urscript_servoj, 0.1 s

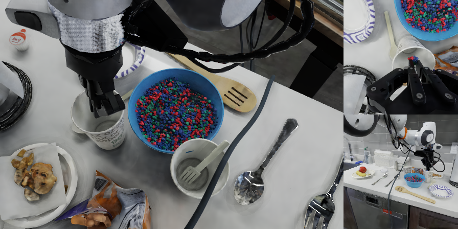R joints -15 42 8 -70 -5 123 2, 788 -137 118, 19 -3 -98, 17 99 0, 11. Camera 853 121 559, -30 -34 -89, -75 66 -1
servoj([-0.2639, 0.7258, 0.1339, -1.2153, -0.0886, 2.1517, 0.0288])
rq_move(222)

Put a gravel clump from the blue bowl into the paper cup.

servoj([-0.2669, 0.7402, 0.1327, -1.2582, -0.0867, 2.2281, 0.0325])
rq_move(255)
